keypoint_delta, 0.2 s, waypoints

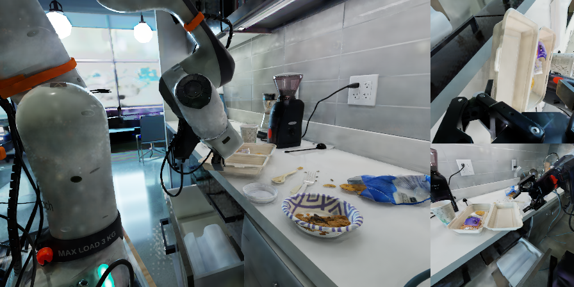R 20 202 704, 18 59 79, 12 -81 58, 82. Camera 290, -1 24 97, 100 4 0

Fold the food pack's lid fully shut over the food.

R502510505498504495499498502
